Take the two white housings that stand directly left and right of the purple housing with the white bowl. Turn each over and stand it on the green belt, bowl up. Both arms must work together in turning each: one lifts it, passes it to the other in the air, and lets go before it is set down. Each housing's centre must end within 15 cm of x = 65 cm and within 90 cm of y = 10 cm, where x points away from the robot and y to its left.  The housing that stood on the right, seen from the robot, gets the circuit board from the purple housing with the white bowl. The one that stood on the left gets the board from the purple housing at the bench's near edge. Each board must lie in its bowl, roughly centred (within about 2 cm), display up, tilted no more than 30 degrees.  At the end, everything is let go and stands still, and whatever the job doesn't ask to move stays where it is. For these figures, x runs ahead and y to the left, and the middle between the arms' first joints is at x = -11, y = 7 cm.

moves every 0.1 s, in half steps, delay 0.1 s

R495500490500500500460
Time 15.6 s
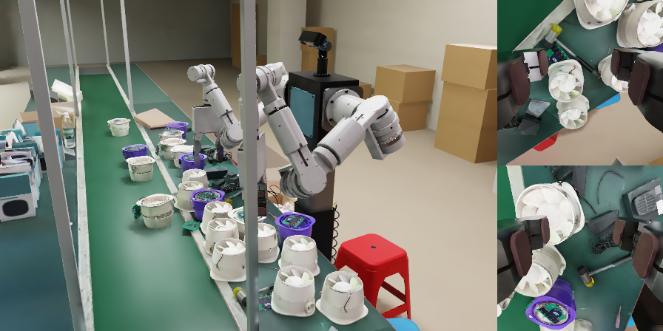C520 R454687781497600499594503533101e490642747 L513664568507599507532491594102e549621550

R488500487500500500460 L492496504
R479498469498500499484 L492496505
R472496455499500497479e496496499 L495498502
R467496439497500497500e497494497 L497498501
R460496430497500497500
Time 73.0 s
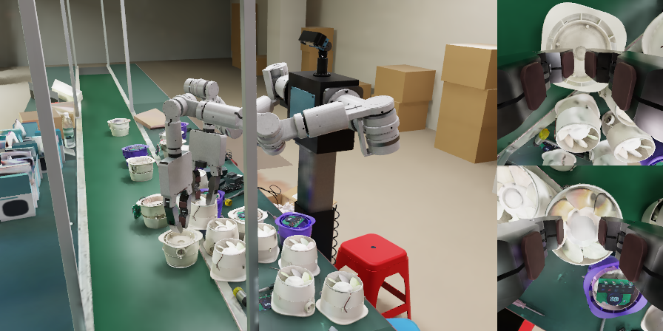C520 R457686665490598484417501556068e488633740 L443695616501600500541500591026e522596602

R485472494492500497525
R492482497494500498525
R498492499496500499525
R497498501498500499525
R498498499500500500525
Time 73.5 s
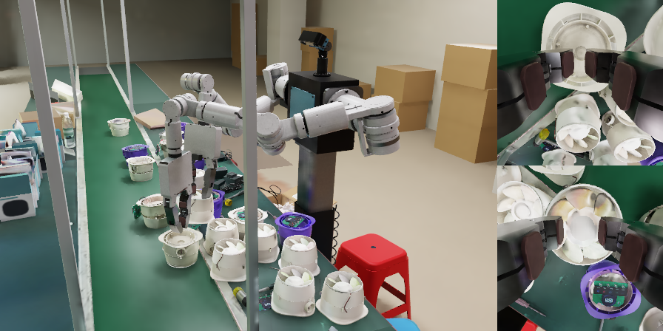C520 R455682664491597480417504556068e488631739 L443695616501600500541500591026e522596602

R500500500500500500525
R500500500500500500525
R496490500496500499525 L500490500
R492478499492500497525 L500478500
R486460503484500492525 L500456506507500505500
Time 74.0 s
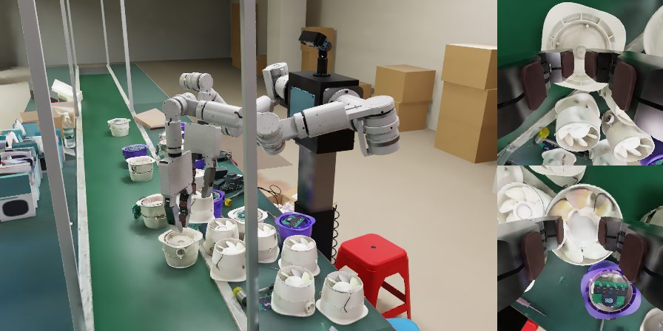C520 R455680664492597478417506555068e487632741 L443694616501600500541500591025e522596601

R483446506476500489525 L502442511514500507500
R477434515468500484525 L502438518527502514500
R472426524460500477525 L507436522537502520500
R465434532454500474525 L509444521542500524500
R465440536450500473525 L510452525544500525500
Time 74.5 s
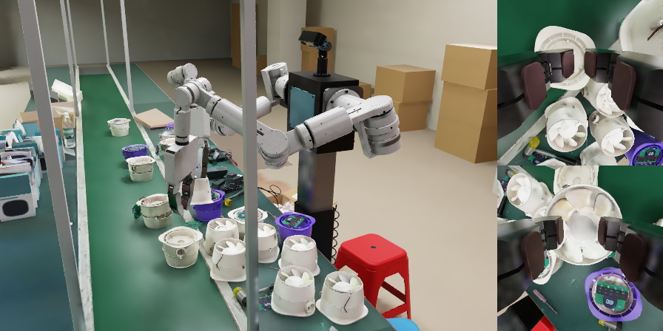C520 R449662668509584447420538546068e480635753 L444676625486595527545482588023e529610581

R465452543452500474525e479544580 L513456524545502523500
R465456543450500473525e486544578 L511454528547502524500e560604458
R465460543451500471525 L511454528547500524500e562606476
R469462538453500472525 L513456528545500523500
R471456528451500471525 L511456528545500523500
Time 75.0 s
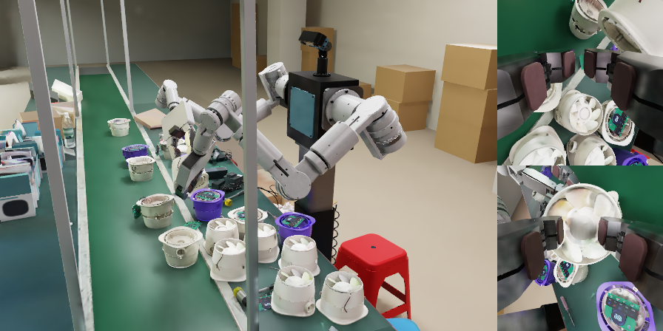C520 R441650677526551418431569522068e476644769 L447664633470573561552459575023e543634568

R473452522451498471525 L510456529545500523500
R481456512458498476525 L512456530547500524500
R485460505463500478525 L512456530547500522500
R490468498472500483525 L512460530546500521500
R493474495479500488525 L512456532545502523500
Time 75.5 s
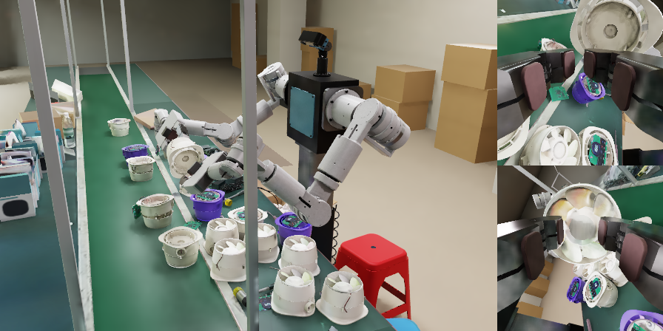C520 R436639680534510406449585490068e477649776 L450651641458534584564445554025e559656572

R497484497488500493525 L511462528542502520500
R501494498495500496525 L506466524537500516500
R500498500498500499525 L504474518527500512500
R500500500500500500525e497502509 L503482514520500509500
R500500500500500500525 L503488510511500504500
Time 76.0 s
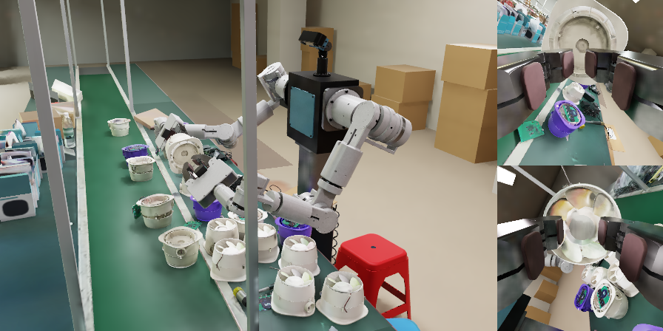C520 R436635679534500406452586483068e477650776 L452641648457498590574442534026e567668584

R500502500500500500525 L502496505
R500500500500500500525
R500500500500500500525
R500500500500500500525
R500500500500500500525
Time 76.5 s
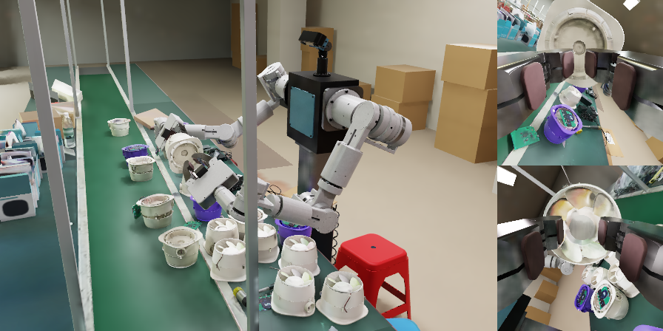C520 R436635679534500406452586483068e477650777 L452641649457495590575442532025e568669586

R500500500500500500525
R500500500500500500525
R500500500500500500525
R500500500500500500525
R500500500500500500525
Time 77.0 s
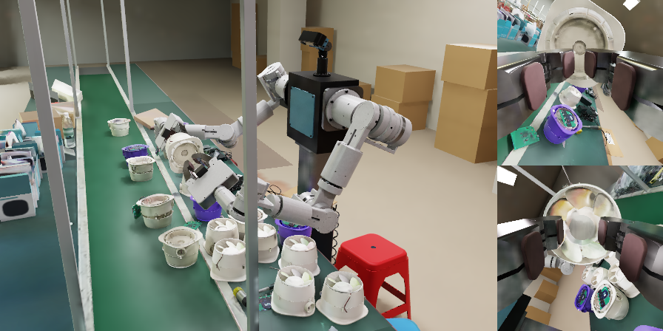C520 R436635679534500406452586483068e477650777 L452641649457495590575442532024e568669586

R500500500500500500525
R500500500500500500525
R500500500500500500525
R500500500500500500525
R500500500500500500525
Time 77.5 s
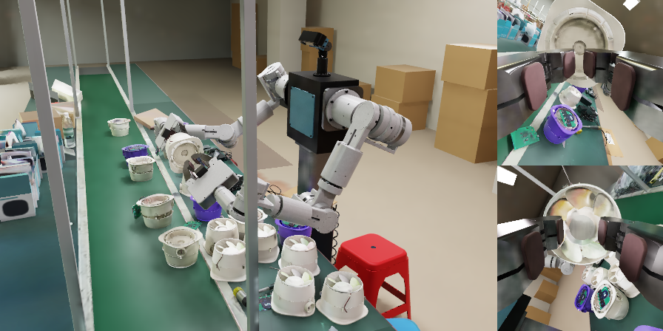C520 R436635679534500406452586483068e477650777 L452641649457495590575442532025e568669587

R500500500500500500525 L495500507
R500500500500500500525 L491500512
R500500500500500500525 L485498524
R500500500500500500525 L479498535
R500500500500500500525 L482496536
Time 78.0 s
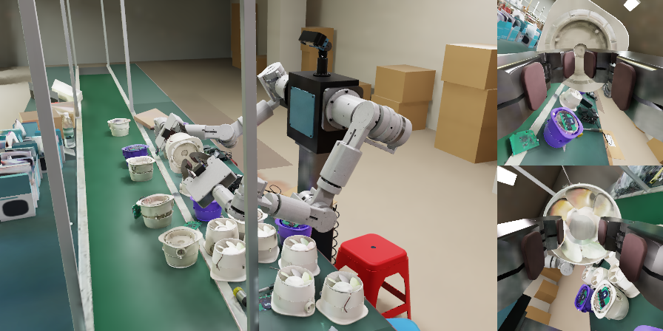C520 R436635679534500406452586483068e477650777 L450640652456494590575442533025e567669588

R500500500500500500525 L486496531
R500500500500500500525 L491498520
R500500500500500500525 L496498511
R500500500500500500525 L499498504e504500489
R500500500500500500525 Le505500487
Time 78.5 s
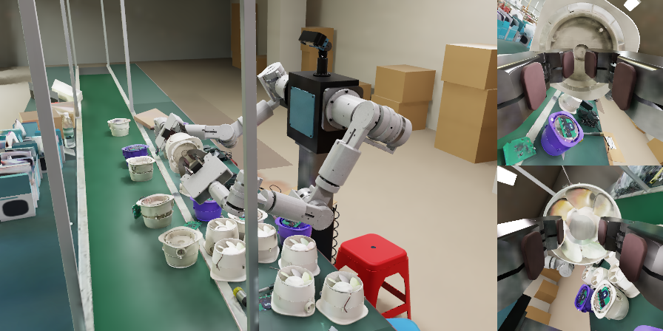C520 R436635679534500406452586483068e477650777 L447639658456494590575442532026e565669592

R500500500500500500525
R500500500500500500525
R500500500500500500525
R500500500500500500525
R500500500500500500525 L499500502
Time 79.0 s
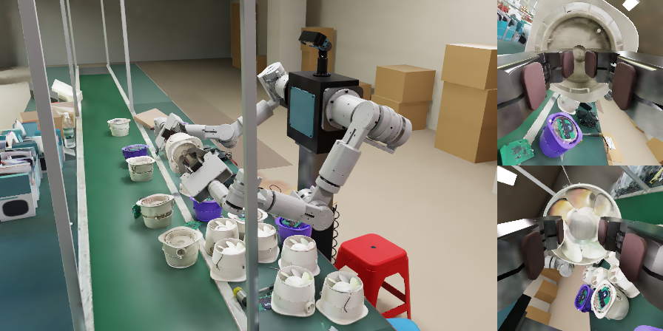C520 R436635679534500406452586483068e477650777 L447639659457494590575442532026e565669591

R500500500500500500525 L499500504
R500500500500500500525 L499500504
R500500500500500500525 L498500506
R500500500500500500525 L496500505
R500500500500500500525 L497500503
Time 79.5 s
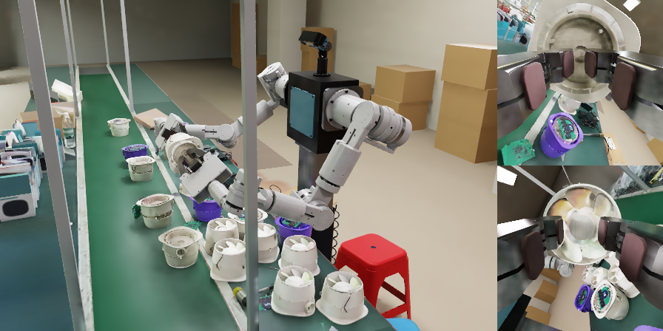C520 R436635679534500406452586483068e477650777 L446639658456494590575442532025e565669591

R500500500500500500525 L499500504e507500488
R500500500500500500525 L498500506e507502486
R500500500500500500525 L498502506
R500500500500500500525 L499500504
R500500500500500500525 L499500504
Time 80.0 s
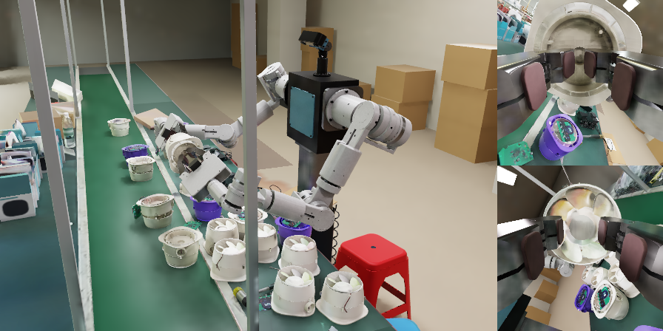C520 R436635679534500406452586483068e477650777 L446638660457494590575442532024e565669589

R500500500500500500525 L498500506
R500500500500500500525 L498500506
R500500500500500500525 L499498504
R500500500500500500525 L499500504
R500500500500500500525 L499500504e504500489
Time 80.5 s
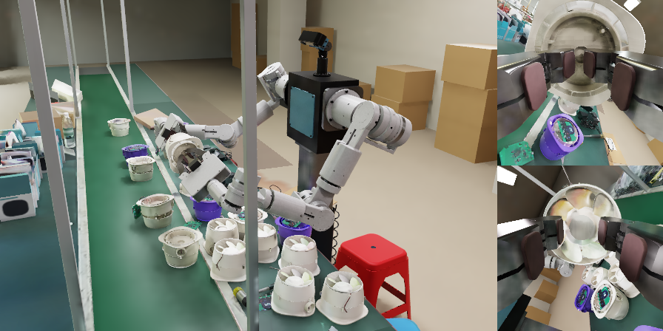C520 R436635679534500406452586483068e477650777 L445639660456494590575442533026e565669589

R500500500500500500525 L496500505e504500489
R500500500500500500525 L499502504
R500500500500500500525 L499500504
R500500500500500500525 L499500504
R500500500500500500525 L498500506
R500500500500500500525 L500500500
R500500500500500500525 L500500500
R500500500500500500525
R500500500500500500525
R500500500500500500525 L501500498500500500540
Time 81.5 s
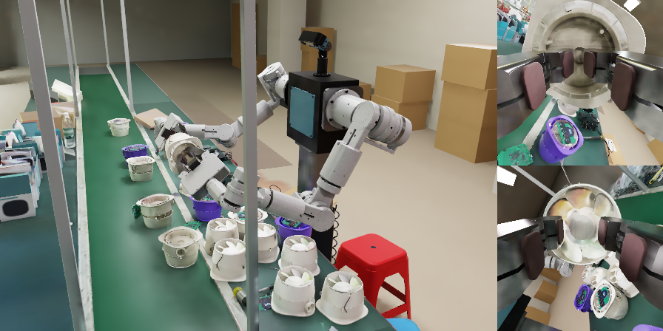C520 R435636680534500406452586483068e477650778 L444638662456494590575442532024e565669589

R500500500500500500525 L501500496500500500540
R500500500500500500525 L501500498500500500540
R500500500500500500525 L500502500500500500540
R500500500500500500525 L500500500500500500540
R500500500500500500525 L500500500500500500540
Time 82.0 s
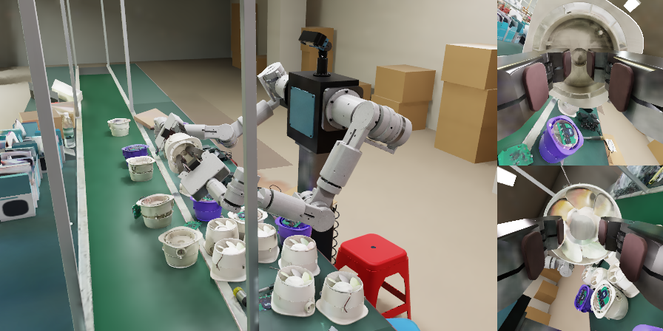C520 R435636680534500406452586483068e477650778 L444638661456494590575442532043e566669588

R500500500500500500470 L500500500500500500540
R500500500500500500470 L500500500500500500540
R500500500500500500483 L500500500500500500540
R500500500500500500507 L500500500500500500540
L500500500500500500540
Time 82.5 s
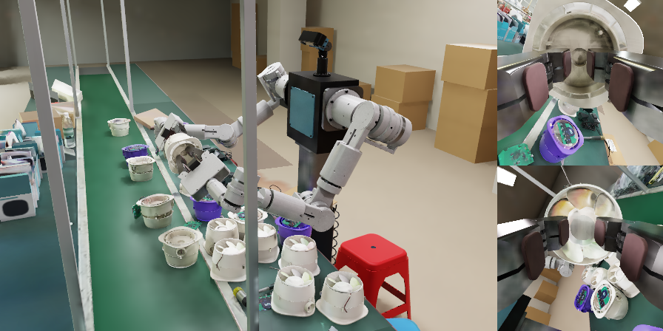C520 R435636680534500406452586483045e477650778 L444639661456494590574442533043e566669588

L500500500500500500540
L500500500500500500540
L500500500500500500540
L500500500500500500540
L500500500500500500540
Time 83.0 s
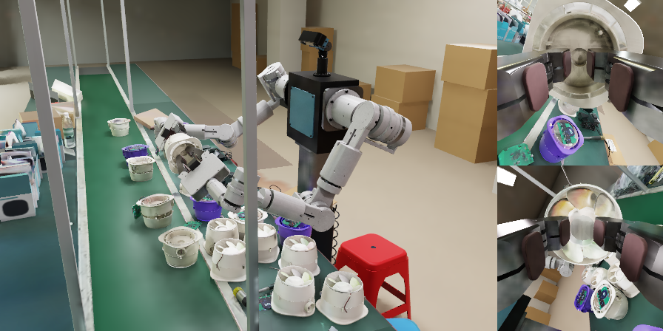C520 R435636680534500406452586483045e477650778 L444639661456494590574442533043e566669588

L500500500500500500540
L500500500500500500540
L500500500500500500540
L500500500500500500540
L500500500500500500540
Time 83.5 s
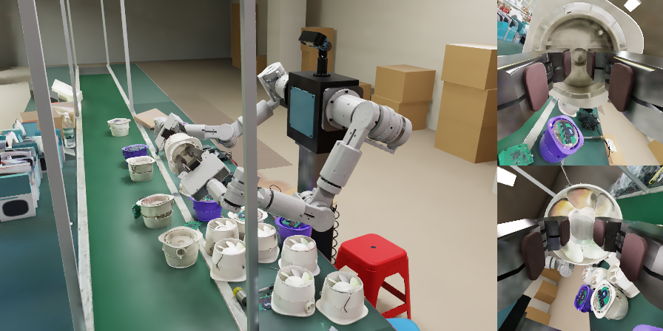C520 R435636680534500406452586483049e477650778 L444639661456494590574442533043e566669588

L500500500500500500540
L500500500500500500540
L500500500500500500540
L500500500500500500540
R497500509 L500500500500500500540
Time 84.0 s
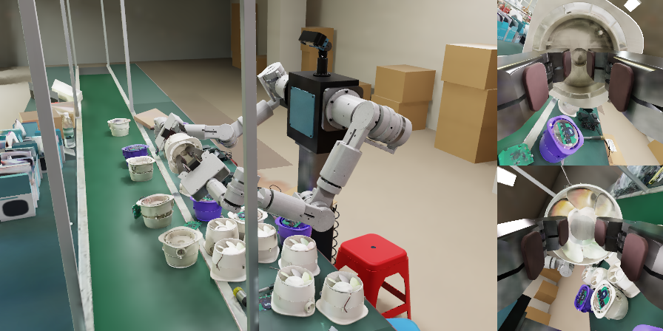C520 R435636680534500406452586483048e477650778 L444639661456494590574442533043e566668588

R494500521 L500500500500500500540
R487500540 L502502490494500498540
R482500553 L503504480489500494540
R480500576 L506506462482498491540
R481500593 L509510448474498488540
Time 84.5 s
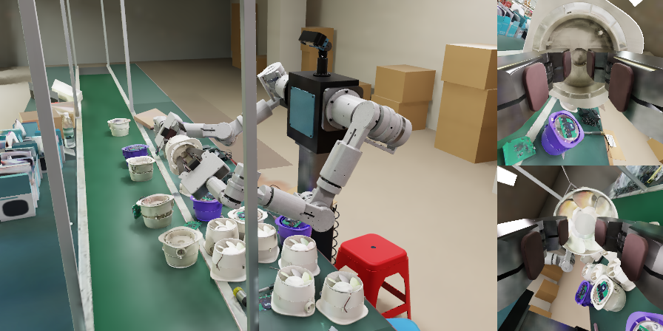C520 R433636691535500406453586483046e474649785 L445640657456502590572441537043e564664582

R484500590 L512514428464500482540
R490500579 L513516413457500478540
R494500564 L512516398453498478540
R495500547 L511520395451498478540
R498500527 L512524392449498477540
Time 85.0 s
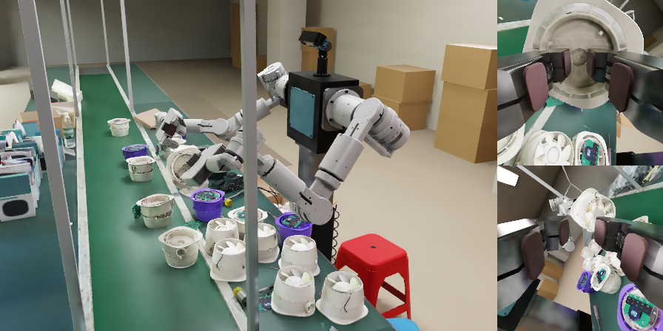C520 R430636709534501406453586483046e471648795 L449645637460541582561445557044e557647563

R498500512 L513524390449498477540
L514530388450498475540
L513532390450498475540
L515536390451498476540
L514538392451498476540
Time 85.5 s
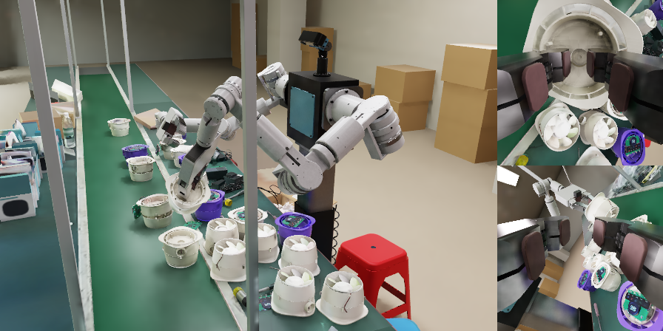C520 R430636712534500406453586483045e471648797 L454655607474581552549465580044e546617553

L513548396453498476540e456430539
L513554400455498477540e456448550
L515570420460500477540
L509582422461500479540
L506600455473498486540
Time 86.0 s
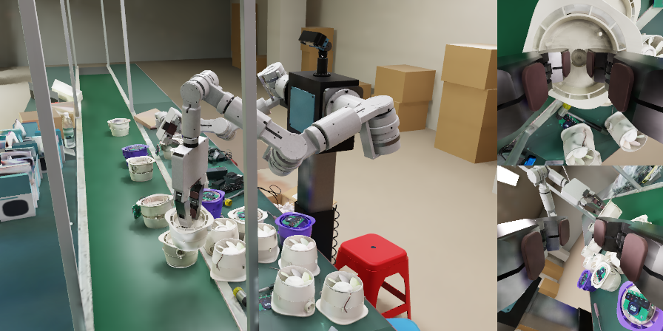C520 R430636712534500406453586483047e471648797 L458671580494599513542491590044e536602561

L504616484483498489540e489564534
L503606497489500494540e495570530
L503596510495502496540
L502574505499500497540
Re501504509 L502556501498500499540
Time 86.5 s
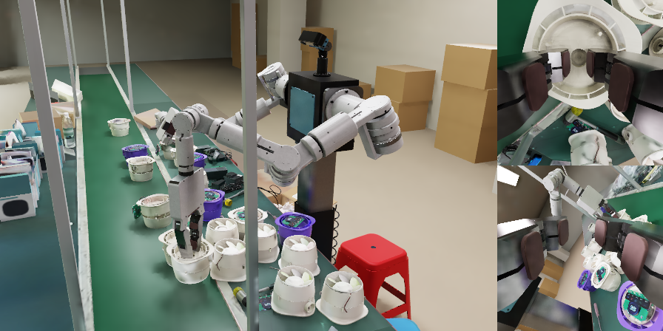C520 R430636712534500406453586483048e471648797 L458698577501600501542499591044e534613569

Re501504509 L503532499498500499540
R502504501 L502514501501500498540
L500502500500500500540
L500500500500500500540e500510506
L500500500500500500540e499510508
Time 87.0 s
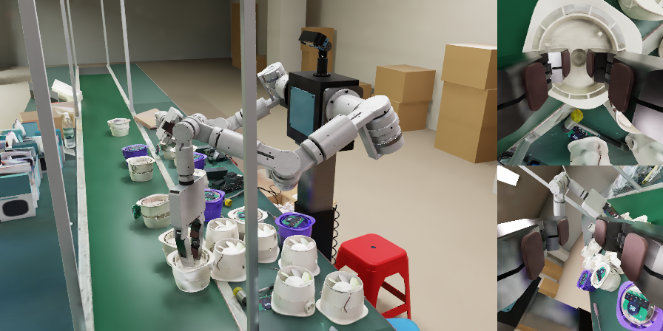C520 R430636712534500406452586483046e471648798 L458703576501600499542500591044e534617569

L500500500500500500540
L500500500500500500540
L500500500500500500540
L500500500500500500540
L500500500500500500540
